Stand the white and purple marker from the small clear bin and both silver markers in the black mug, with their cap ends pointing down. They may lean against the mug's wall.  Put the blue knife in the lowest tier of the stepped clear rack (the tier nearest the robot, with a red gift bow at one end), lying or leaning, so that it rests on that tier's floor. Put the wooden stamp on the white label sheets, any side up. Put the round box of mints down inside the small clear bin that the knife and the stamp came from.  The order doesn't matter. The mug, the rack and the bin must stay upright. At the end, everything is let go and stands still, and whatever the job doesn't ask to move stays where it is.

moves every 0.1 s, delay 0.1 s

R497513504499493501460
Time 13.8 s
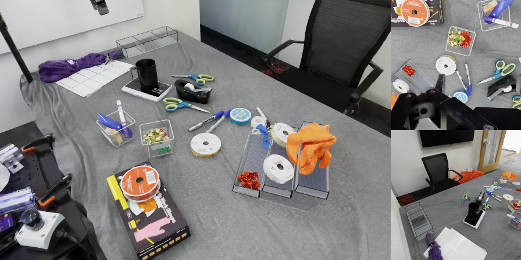C542 R439553405517598494455513588088e328483341

R495525509499486502460
R493537514499480503460
R492544517499476503463
R492547518499474504473
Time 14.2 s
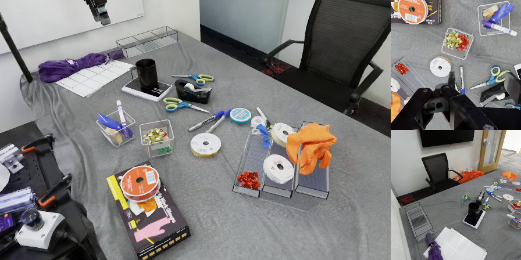C542 R437560406515599493444514582060e329482341

R492547519499474504484
R493546519499474504494
R493545519500473504500
R493545519500473504500
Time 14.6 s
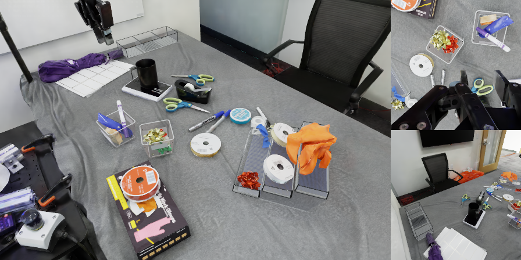C542 R433574411513599494425514565038e333482342

R493546519500473504500
R493546519500474505500
R493546519499474505500
R493546520499474505500
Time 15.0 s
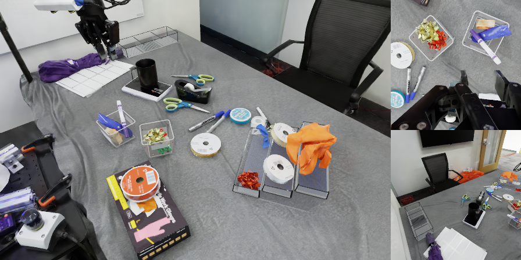C542 R430589416510599495409511540038e339481346

R493546521500474505500
R493547521500474505500
R493547520500474505500
R493547520500474505500
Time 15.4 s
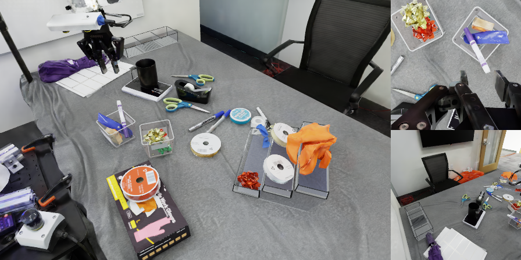C542 R427601420507600495402508518038e345481351

R493547520500474504500
R496534516500481503500
R497531514500483503500
R498527514501484503500
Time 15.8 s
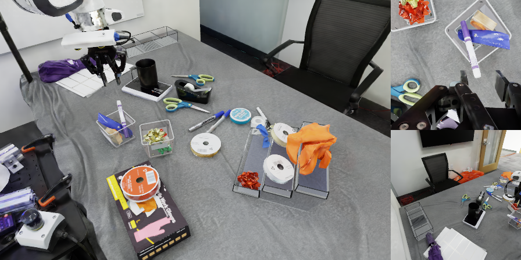C542 R424613424505600494400504495038e352481358

R499525514501485503500
R500520512501488502500
R501517511501490502500
R502515511501491501500
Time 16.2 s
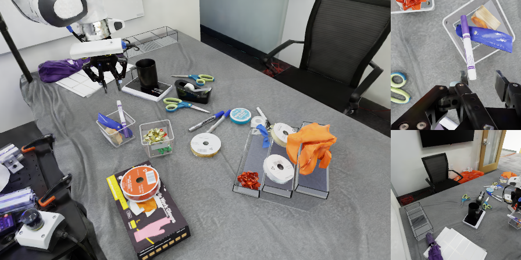C542 R422620426503600493402502481038e356482363

R502513512501492501500
R502512512501493501500
R502511512501493501500
R503510512501493501500
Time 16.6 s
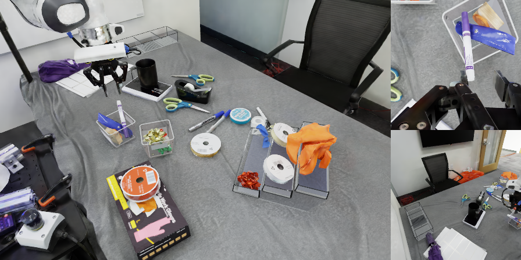C542 R421624427502600493403501474038e358483366

R503510512501494501500
R503509511501494501500
R504506511502496501500
R504504510502497501500
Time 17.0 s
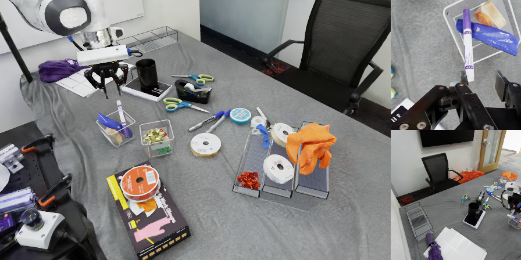C542 R421626428502600492405500470038e360484367

R504502509
R504501509
R504500509
R504500509
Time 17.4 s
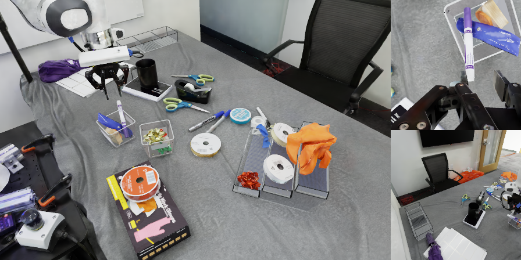C542 R421627428502600493405499468038e360484368

R503501507
R502501505
R501501503
hold
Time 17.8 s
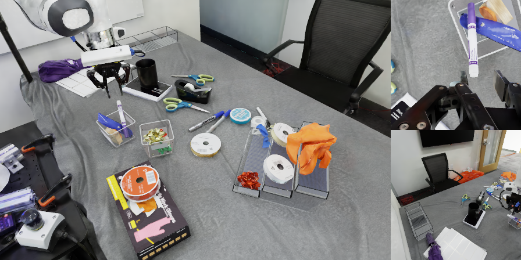C542 R422627430501600494405499468038e361484369

hold
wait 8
R501508497
R502515496
R502518495
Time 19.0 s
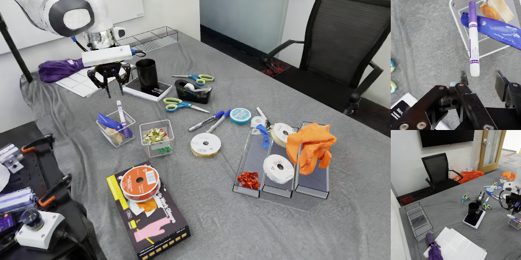C542 R422628431502600494405500467038e362485370

R501521494
R501520494
R501518494
R501516494
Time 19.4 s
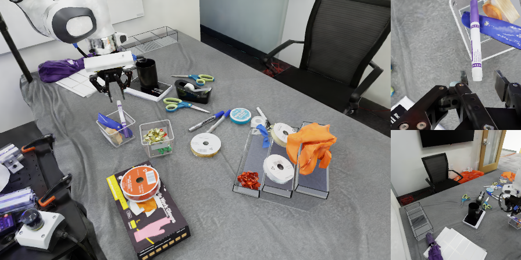C542 R422632430501600494405499467038e364486372

R501512494
R501511494
R501511495
R501511495
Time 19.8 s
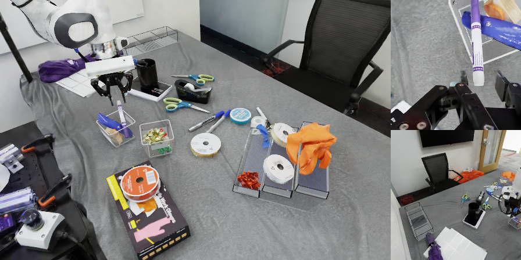C542 R422635430501600494405499467038e366487374

R501511494
R501509494
R501506494
R501504495
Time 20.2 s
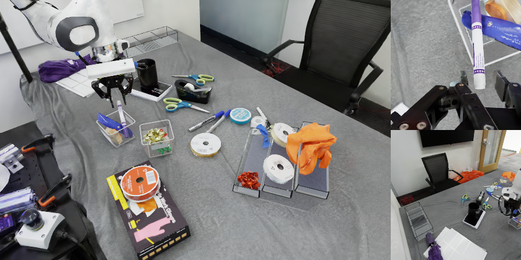C542 R422638430501600494405499467038e367488376

R501503495
R501503495
R501503495
R501502495
R501502496
